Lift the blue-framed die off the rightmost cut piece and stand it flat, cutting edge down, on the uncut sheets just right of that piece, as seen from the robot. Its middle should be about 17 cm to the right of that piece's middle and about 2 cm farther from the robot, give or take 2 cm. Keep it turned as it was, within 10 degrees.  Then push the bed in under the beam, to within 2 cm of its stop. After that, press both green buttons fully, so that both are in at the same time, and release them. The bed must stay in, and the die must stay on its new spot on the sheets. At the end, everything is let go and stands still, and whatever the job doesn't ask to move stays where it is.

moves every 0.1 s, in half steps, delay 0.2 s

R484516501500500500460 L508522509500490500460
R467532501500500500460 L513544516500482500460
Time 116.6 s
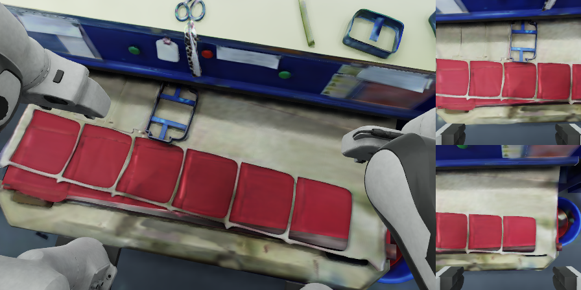C574 R579631278499600500598501480078e558544166 L428632305499600497598501479078e406543195

R447552503500500500460 L522570526500472500477
R431570502500500500461 L529592529498464500500
R431574502500502500482 L529596529498464498510
R429580503 L529598531496462499500
R427580503 L527598533498462498500
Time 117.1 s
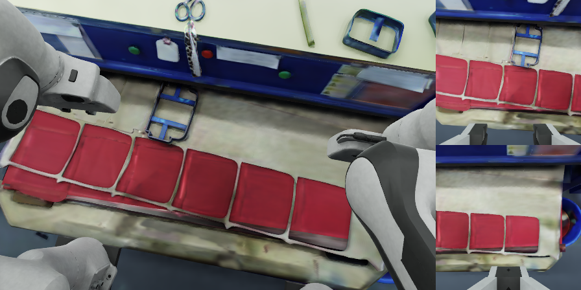C574 R572637278500600500598500482000e559543168 L431641309499600499600501493039e409541202

R425582504 L527598533498460498500
R442564504 L521576524498470498500
R441566502 L521576524496470499500
R439570503502502502500 L523578530498468498500
R429578503 L528586535498464498500
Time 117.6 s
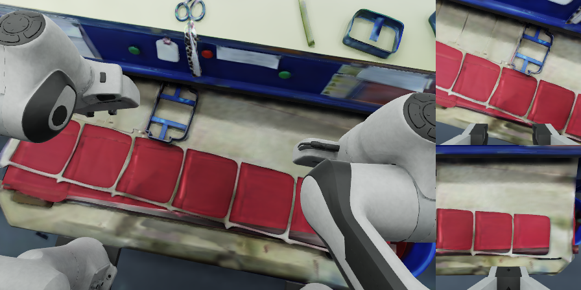C574 R561648279500600500598500482000e560540175 L435655313499600499599501513038e413537219

R443566500 L523570530498472498500
R440568496 L525576532498470498500
R438570497 L526580535498466498500
R431578494 L529588539498462498500
R443566494 L523574532498472500500
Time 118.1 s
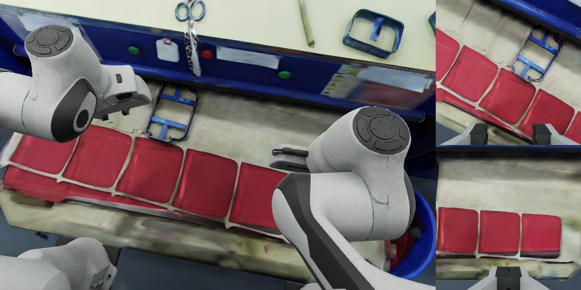C574 R551658279501600501598500483000e560538184 L439667317500600499595500531038e416538234

R443570490 L523578532498472500500
R440572486 L524582536498470500500
R431580484 L527590539498466500500
R443566483 L523576532498474500500
R444570479 L525582532498472500500
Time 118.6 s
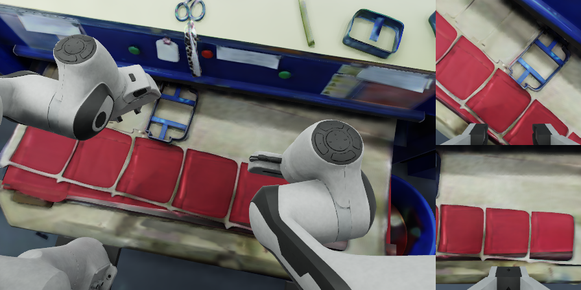C574 R541669278501600501598499483000e558537196 L443679322500600499587500549038e419541250

R444572477 L527586533500470500500
R437580472 L528594537500466500500
R448566476 L523578530500474500500
R449570472 L523582530498472502500
R447572470500502502500 L523586534500470502500
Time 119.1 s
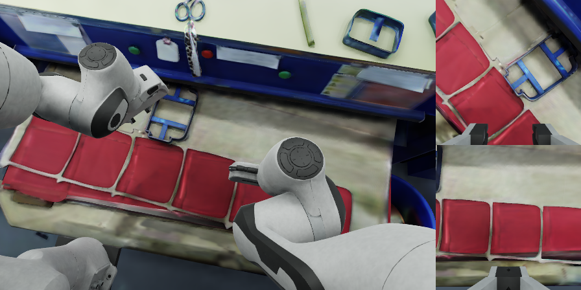C574 R530681274501600501598499482000e556539211 L447692327501600499576500565038e423549266

R440578466 L526592537500466502500
R451564471499504504500 L523576530500474502500
R450568468497504507500 L523582532500472502500
R448570466497504505500 L523586534500468500500
R442576459 L526594537502464500500
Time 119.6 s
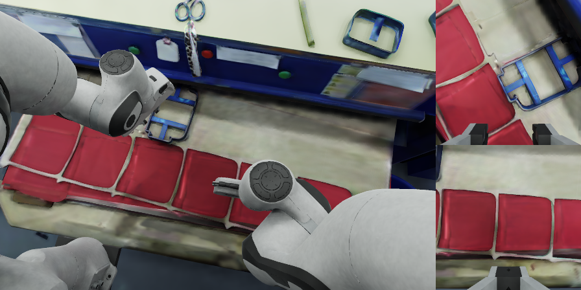C574 R522691268501600503599499483000e553543225 L451704331500600499563501577038e429558277

R454564467 L521578530502472500500
R455568462 L521582530500472502500
R457570460 L521582530500470502500
R455576450 L523586534502468502500
R465564460 L520572528502474502500
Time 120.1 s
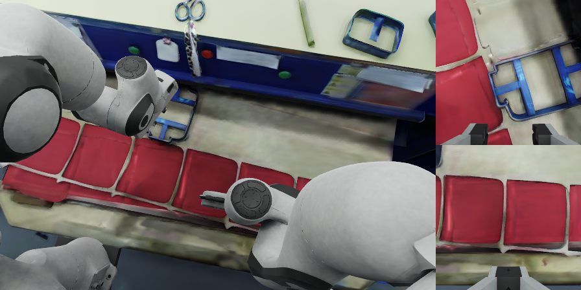C574 R515699261500600503598500482000e543549232 L455715335501600498550501586038e434567284

R466566456 L518570527502476502500
R468566454 L516566525502476502500
R467572448502502500500 L516566527502476502500
R473560459e389566476 L513554522502480502500
R474562454 L512550520502484502500
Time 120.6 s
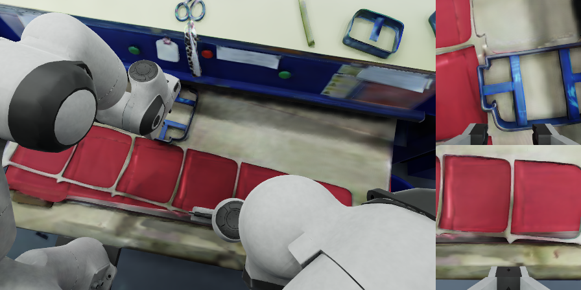C574 R508709252500600502598501483000e526557232 L458725339500600499537501593038e439576289

R473564450 L510546518502484502500
R471568441 L510546518502484502500
R480558455 L507538515502486502500
R480560453 L504530511502490502500
R477562448 L502522508502494502500
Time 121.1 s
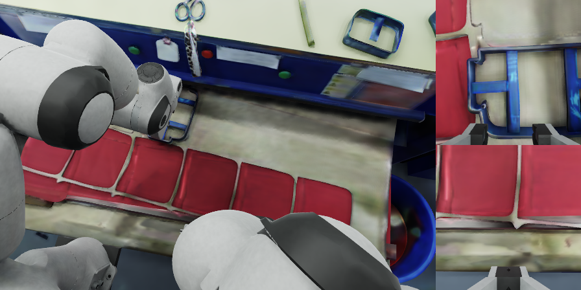C574 R502717241500600502599500483000e510566226 L460731341500600498529501596038e442582292

R471568439 L501516506
R475558448 L499514506
R474562444 L501512504
R474564442 L500510502
R470568435e448570456 L500506500
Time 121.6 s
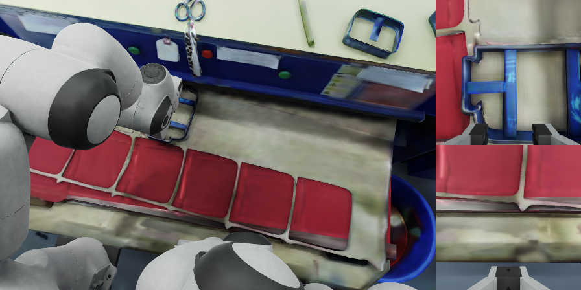C574 R498726231501600502599500483000e499575218 L460733342500600499527501596038e443584293

R479558447e460558467
R479564447
R479570451502498502500
R477578448
R483566459
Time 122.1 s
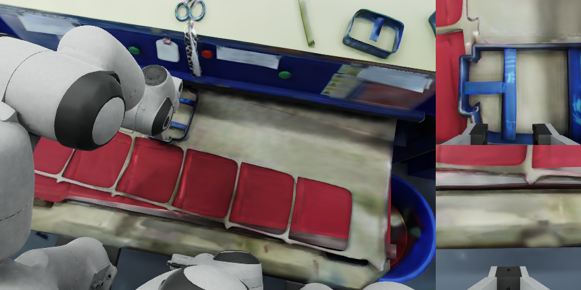C574 R493734221501600502598499481000e492584211 L460734342500600500527500596038e444585293

R486578462e466582474
R487588468e468592482
R488594470
R491582477
R498578488
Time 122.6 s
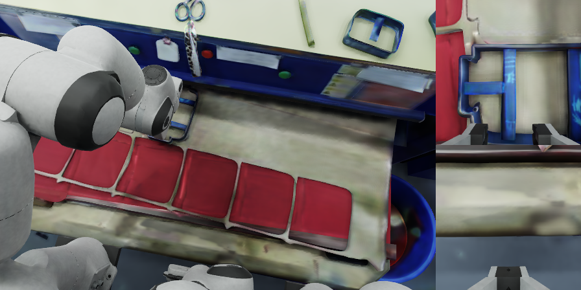C574 R489746213502600503598499481000e487595206 L460734342500600500527500596038e444585293

R499572494
R499566496
R499558496
R499552496
R499544496
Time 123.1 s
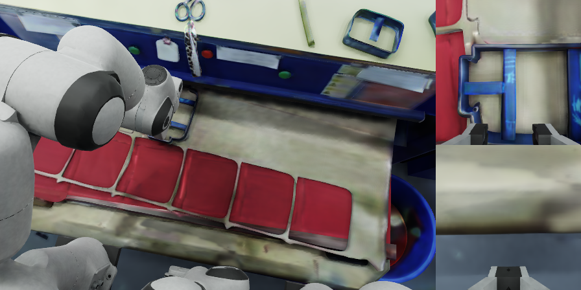C574 R489756212502600502598499482000e485605205 L460734342500600500527500596038e444585293

R501538496
R501534496
R501534496
R501532496
R501528496
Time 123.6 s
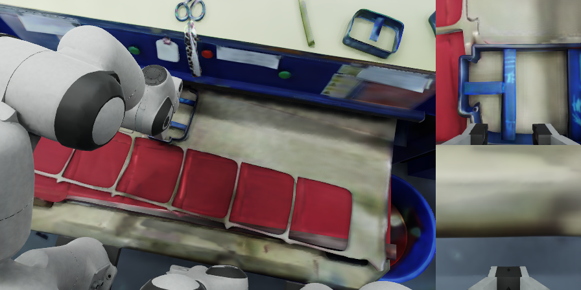C574 R489762212502600502598499482000e484611205 L460734342500600500527500596038e444585293

R501522496
R503516495
R503512495
R503510495
R503510495
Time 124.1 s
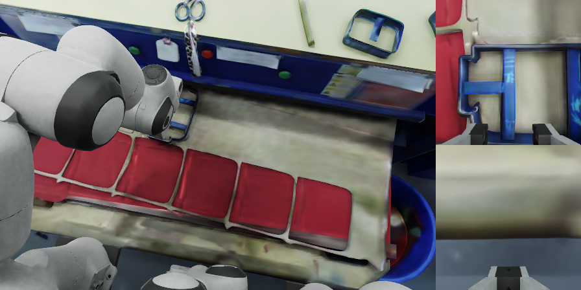C574 R488763212501600503598499482000e484614205 L460734343500600500527500596038e443585293

R502508498
R500504500
hold
hold
hold
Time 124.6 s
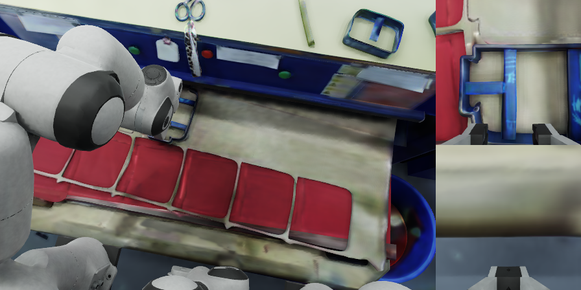C574 R489765211500600503598500482000e483615204 L460733342500600500527500596038e443585293

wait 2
L498530500
L496552501
L495572503
L497568507
L501570512
L505564515
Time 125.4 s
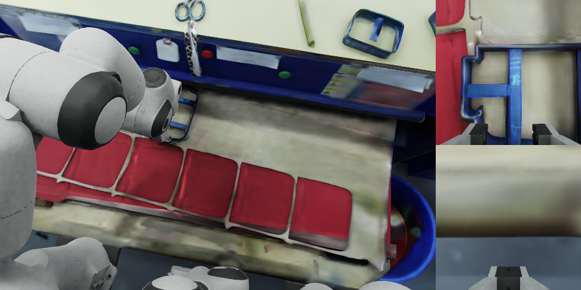C574 R489765211500600503598500483000e483616204 L459739340499600498526502596038e444589294

L506560517
L508554517
L506550517
L505546515
L505542515
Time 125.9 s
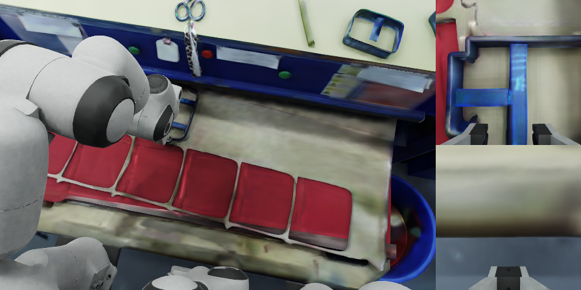C574 R489765211500600503598500483000e483615204 L459745341499600498526502596038e444594296

L505542515
L505540513
L505536513
L505530513
L505524513
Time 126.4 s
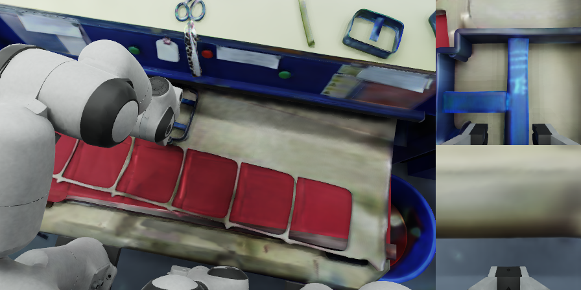C574 R488765211500600503598501482000e483615204 L459749341499600498526502596038e445598297

L505522513
L505520513
L502520510
L501514506
L501508504
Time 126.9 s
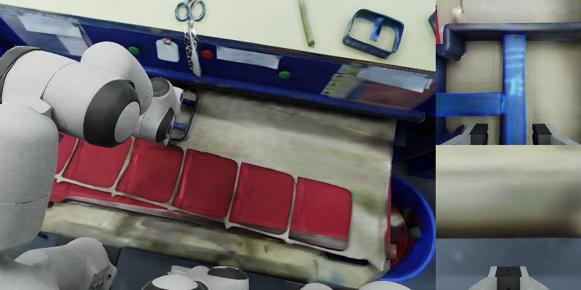C574 R489765211500600503598500482000e483615204 L459751342499600499527501596038e445600298

hold
hold
L500496500
L500496498
L500496498
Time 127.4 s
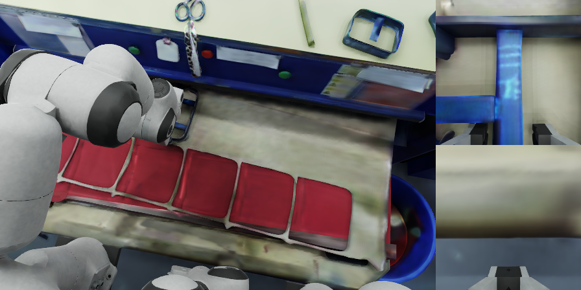C574 R489765211500600503598500482000e484615204 L459752343500600500527500596038e445602298

L500496498
L500496498
L500496498
L499496496
L499496496
L499496496500498500479
L499496496500498500479
L500496498500500500494
L500496500
L500496500
L500496500
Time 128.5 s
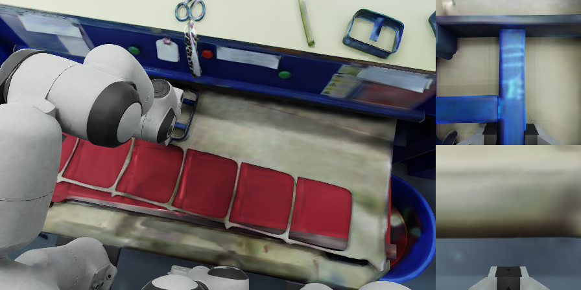C574 R489765211500600503598500482000e484615204 L459752342500600499527501596020e445602298

L500496500500500500480
L500496500500500500480
L500496500500500500480
L500496500
L500496500
L500486500
L500476500
L500460500
L501446504
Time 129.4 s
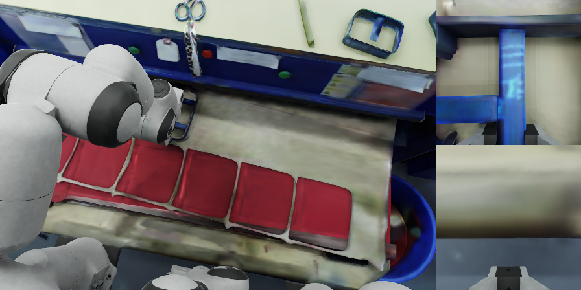C574 R489765211500600503598500482000e484615204 L459752342500600499527501596020e445601298

L515440503
L527440502
L555452499
L578464494
L570476493
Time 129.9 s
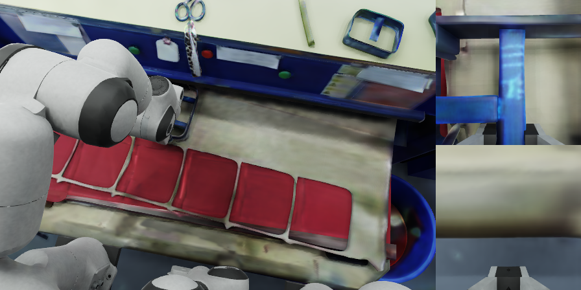C574 R489765211500600503598500482000e484615204 L461746342500600500527500596020e446596296

L578484494
L582490499
L581490507
L590494512
L595498513
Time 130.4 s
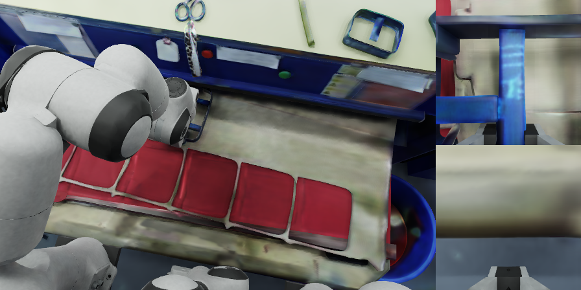C574 R489765211500600503598500482000e484615204 L476743338501600499528501596020e453594292

L591502514
L583510513
L569516516
L555518519
L545518521
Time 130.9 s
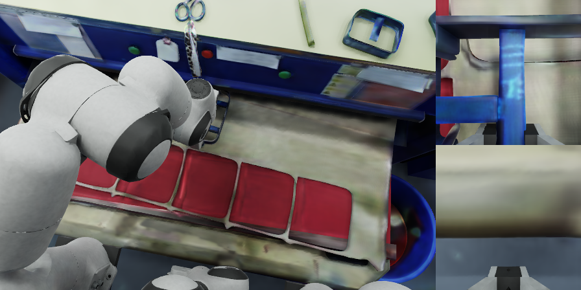C574 R489765211500600503598500482000e484615204 L493742336501600498528501596020e461596287

L537516523
L531516522
L527516521
L525518519
L525518519
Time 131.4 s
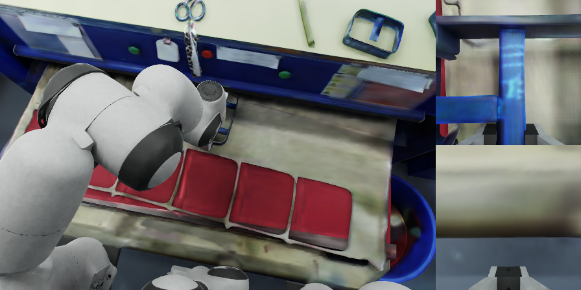C574 R489765211500600503598500482000e484615204 L498744335501600498528501596020e464599285

L526518519
L523516520
L519512521
L515508521
L510506520
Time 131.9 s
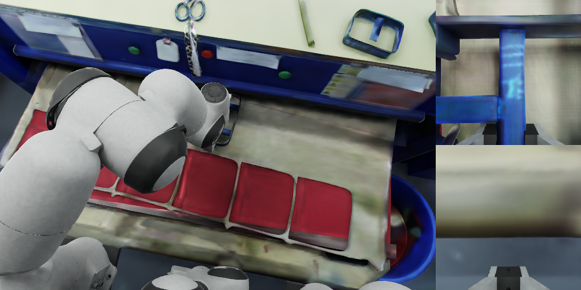C574 R489765211500600503598500482000e484615204 L500746335501600498528501596020e465601285

L510504520
L510504516
L508504511
L505504505
hold
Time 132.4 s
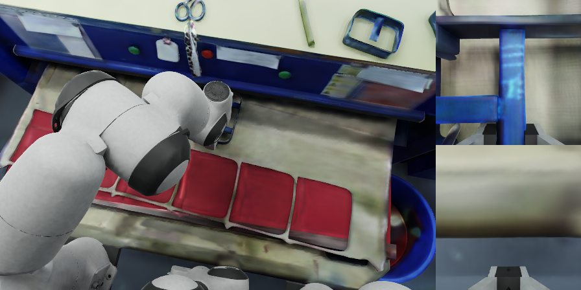C574 R489765211500600503598500482000e484615204 L502747338500600499527501596020e466602284

hold
L496498499
L496498499
L498496498
hold
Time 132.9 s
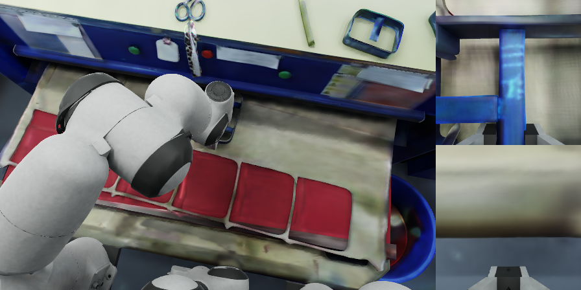C574 R489765211500600503598500482000e484615204 L502747338500600500527500596020e467604284

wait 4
L500502498
L502508498
L502512500
L504516499
L504520499
L506520501
L507518503
L509514504
R503502516 L509512504502500498518
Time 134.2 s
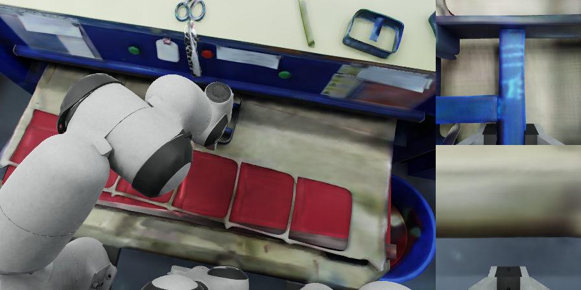C574 R489765211500600503598500482000e484615205 L501749337499600499527501596020e467604284

R506502529 L509510504502500498518
R507502535 L509500502502500498518
R507502535 L504496497
R507502531 L496482491
R503502526 L495468487
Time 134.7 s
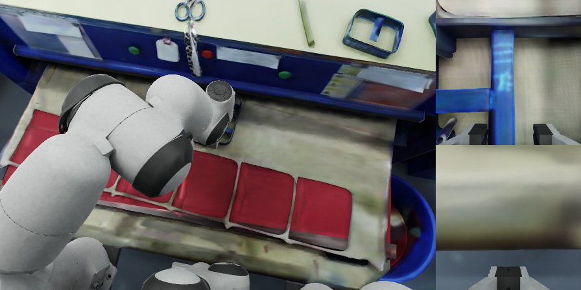C574 R490764215501600503598500481000e484615208 L503748339500600501527499596038e467604284

R505504532 L493444487
R506504538 L493426487
R509504551 L468418482497506505500
R512504569 L442418477496514509500
R513504573e514502558 L433432475496518511500
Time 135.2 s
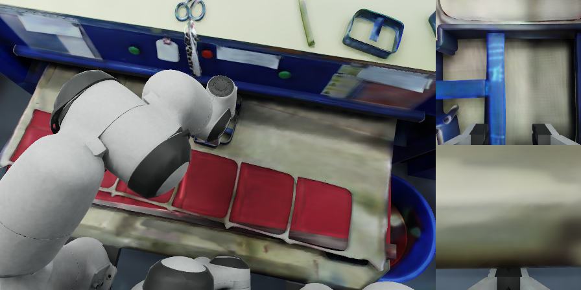C574 R490764218500600501598500482000e485615213 L505739341502600502527497596038e466598283

R515504591506498499500e516502568 L411456476497528515500
R518504605508500498500 L397474477500536518500
R518506603508500498500 L399490476500534518500
R520506614508500498500 L393496480501538516500
R521506620508500498500 L394498481503542516500
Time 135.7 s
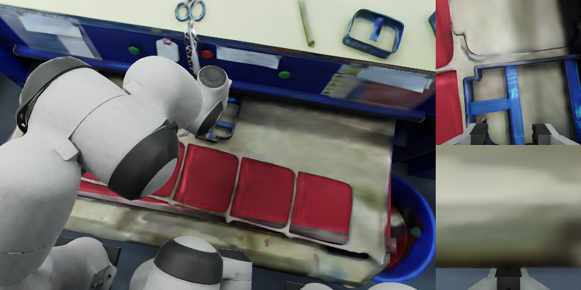C574 R492764226500600500598500482000e487615222 L492730342495600504542499591038e463588281

R520506612508498498500 L404498481505538513500
R521506618508498498500 L401496484505538513462
R522506622508498498500 L397494485505542513462
R519506610506500499500 L405494483504538511479
R520508614506500499500e542500575 L401494484506540511500
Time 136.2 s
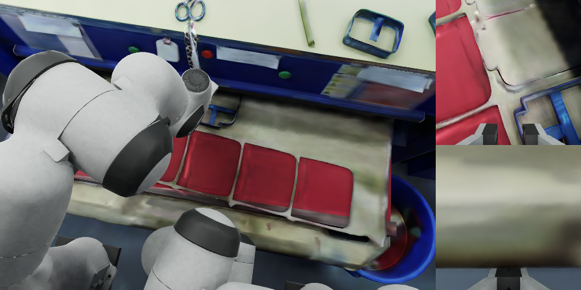C574 R494764241500600501598500482000e492614234 L476730343488599510561499579000e461585282

R520508616506498499500 L399492485506542511500
R518508603 L409494484504538509500
R518508607 L407490487506540509500
R519508610 L409486493506544511500
R516508595 L422488490506538509500
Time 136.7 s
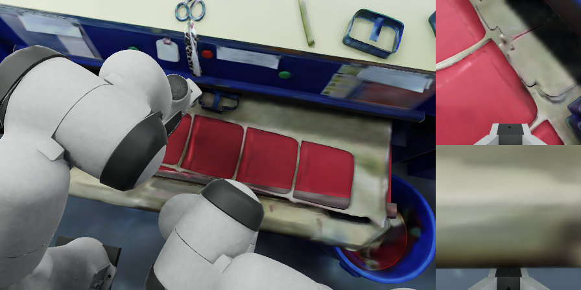C574 R497765255500600502598500482000e498613244 L462729345486597518575499566000e459584283

R517506601 L422482496508540509500
R518508607 L419476503510546508500
R518508605 L417468511510552510500
R518508603 L416464518512554510500
R515508593 L424458526512554508500
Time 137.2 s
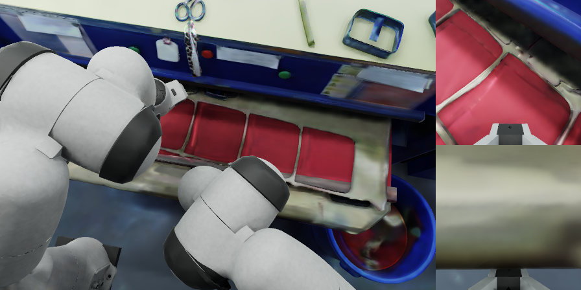C574 R499765269500600502598500483000e506613254 L448724350487594530590499544000e456584284

R513508581 L433454531514554507500
R509508563 L444448536513554505500
R506508548 L453444540513554503500
R502508528 L468460525507540503500
R499508513 L478458529509538502500
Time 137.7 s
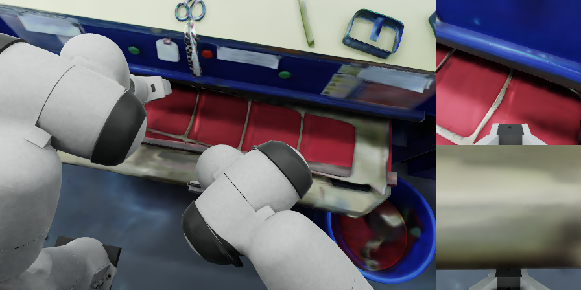C574 R502765282501600503598500482000e513613260 L437714360495590544599499513000e450582288

R496508501 L484460530509536502500
R492508493 L488462529508536500500
R492508493 L487468527506532501500e440482515
R495508495 L486474521504528501500
R500508498 L491480514504524499500
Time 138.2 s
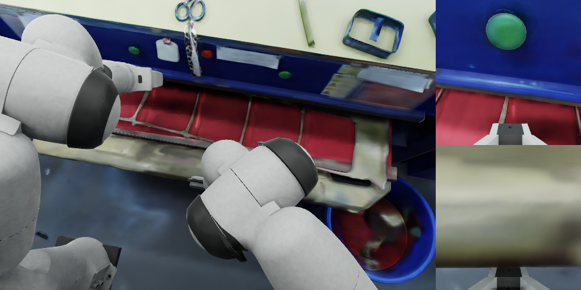C574 R502765284501600504598500483000e515613261 L434705368504586550600500493000e441579290

R502504500 L496484509502520500500
R502502502 L498490502502518498500
L502494500500516498500
L500496498500516498500
L498496498500514500500
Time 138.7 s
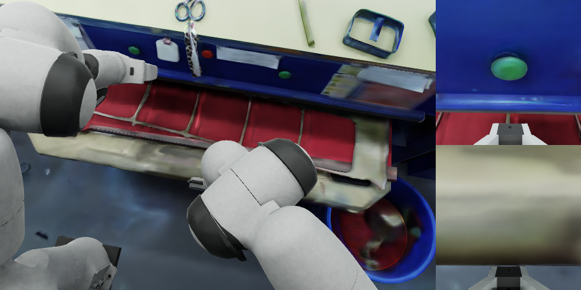C574 R502766283501600503599500483000e515614262 L432701373509585553599501483000e435577292

L498496498502514500500
L499500496500512498500e458492507
L500504490500510498500e460492506
L498506488498508498500
L493506487
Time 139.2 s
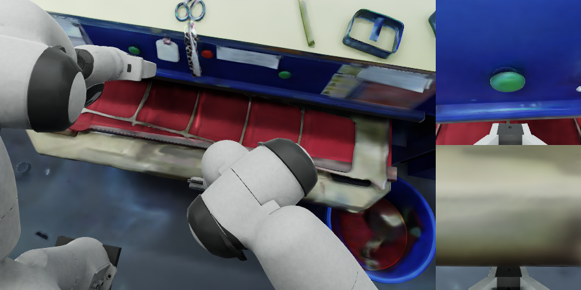C574 R502766284501600503599500483000e515614262 L433699375512583554597500477000e431576292

L497508484
L499508484
L499508484
L497506486
L496502491
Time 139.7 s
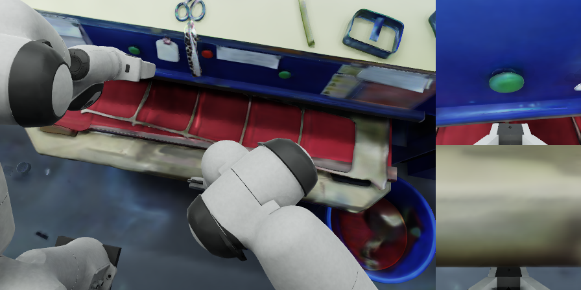C574 R502766284501600503599500483000e515614262 L433699375514584553597500475000e427576293

L497500495
hold
hold
hold
hold
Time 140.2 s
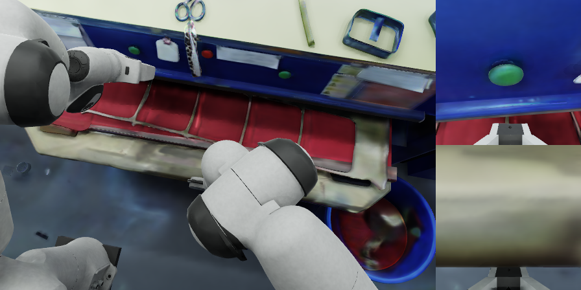C574 R502766284501600503599500483000e514614261 L432700374513584552597500475000e427575293

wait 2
R498498482
R495498466
R496482454
R499468447
R508422461507502496500
R518380480513502493500
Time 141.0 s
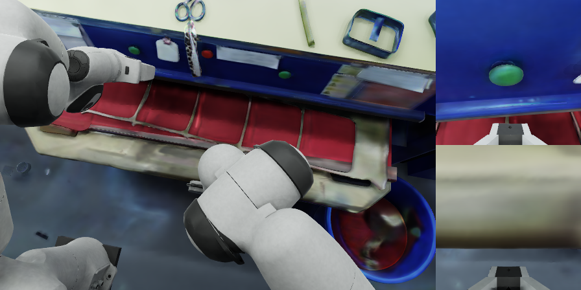C574 R501766278499600503599502484000e512611259 L432699374513584552597500475000e427575293

R532350508519504492500
R539334522521506492500
R553348550521506494500
R566370570521508494500
R567400576517506494500
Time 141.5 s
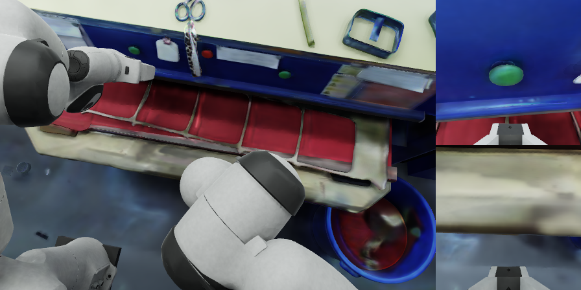C574 R506743282502599515599501485000e507597250 L432699374513584552597500475000e427575293

R563426575515504495500
R554440570514502497500
R534462544508500498500
R534464544508498498500
R535462550510498498500
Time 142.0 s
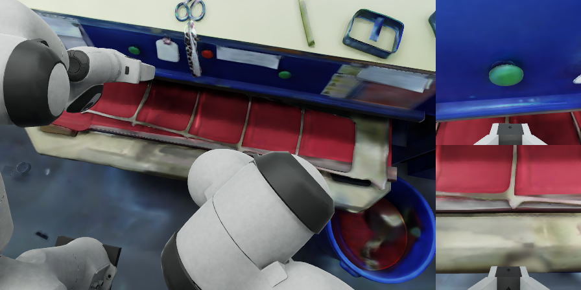C574 R516731296505597525598500482000e509587249 L432699374513584552597500475000e427575293

R544454562512498498500
R533462548508498498500e527474513
R533460552508498498500e532474514
R535458558508500498500
R538454566510500498500
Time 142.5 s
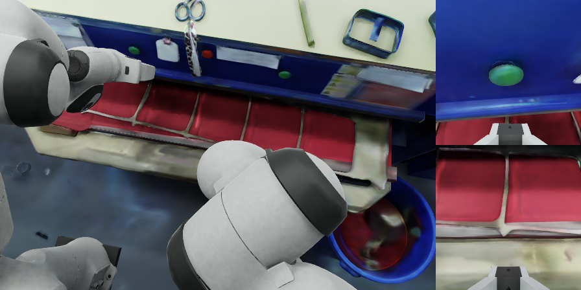C574 R523726305506595532599500483000e512585250 L432699374513584552597500475000e427575293

R530464553508500498500
R531464559510500498500
R532462565510500498500
R538458574512500498500
R529466559510500500500
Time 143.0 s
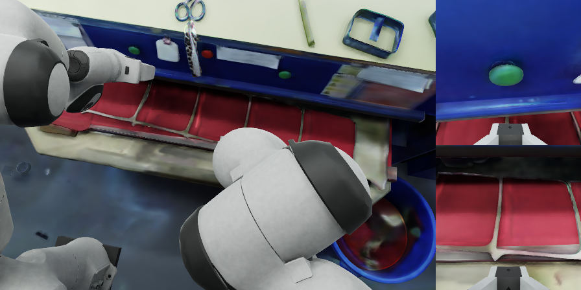C574 R530719315507592537598499482000e516582252 L432699374513584552597500475000e427575293

R531464561510498500500
R534464564510498498500
R540458573512498498500
R531468559510498498500
R531466561510498498500
